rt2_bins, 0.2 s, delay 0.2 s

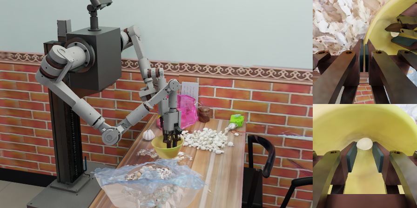R 484 -204 104, 5 -19 -98, -42 -90 15, 27. L 428 -131 135, 18 -32 -93, 48 -80 37, 2. Camera 942 -1678 904, -32 88 -34, 94 34 0

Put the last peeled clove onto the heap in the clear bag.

0 123 108 155 130 129 133 223 128 128 128 128 128 128 255
